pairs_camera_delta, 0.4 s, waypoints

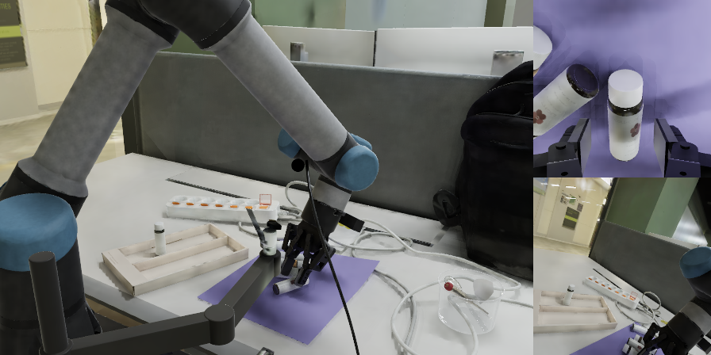R 56 195 1045, -42 91 4, 54 28 -80, 42. Camera 566, 0 -94 -33

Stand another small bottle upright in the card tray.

position x=-5 y=+11 z=-1 rotation rx=-0.1 ry=+0.3 rz=+0.0 grip=-42
